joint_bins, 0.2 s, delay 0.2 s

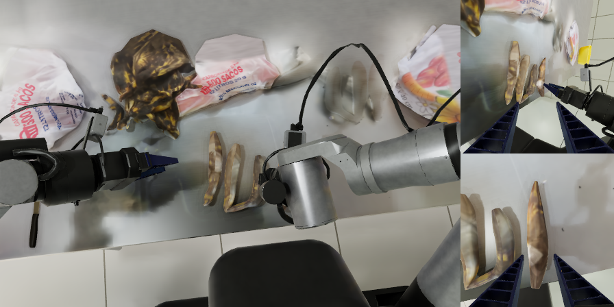R joints 42 -163 -63 -135 -98 52 20, 281 -120 56, 23 -6 -97, -21 -98 1, 45. L joints 101 116 103 -120 156 41 79, 332 125 166, 19 -80 -57, 5 -57 82, 56. Camera 142 23 934, 25 -3 -97, -12 -99 0

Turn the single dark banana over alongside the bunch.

127 133 121 129 120 136 122 118 128 128 128 128 128 128 128 137
